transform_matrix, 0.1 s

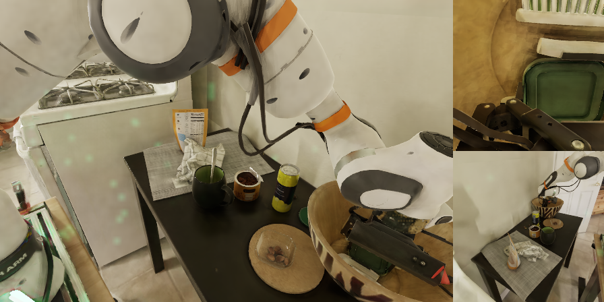R 602 -443 21, 14 1 -99, -10 99 0, 84. Camera 105 -426 519, 61 59 -53, 72 -70 5
matrix: -0.985 -0.105 0.140 0.602 -0.104 0.994 0.012 -0.443 -0.141 -0.003 -0.990 0.021; gripper: 0.084

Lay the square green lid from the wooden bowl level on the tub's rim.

matrix: -0.986 -0.091 0.137 0.604 -0.090 0.996 0.011 -0.439 -0.137 -0.002 -0.991 0.066; gripper: 0.043
